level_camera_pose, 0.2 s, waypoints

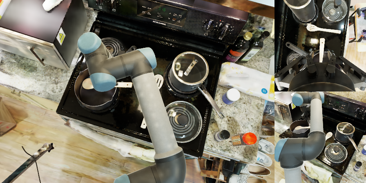R -92 950 369, 24 97 -4, -16 0 -99, 54. Camera 1211, 0 95 30, 100 0 0
R477738342524597496484500401054

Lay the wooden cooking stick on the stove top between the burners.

R478744341533594494482500402054
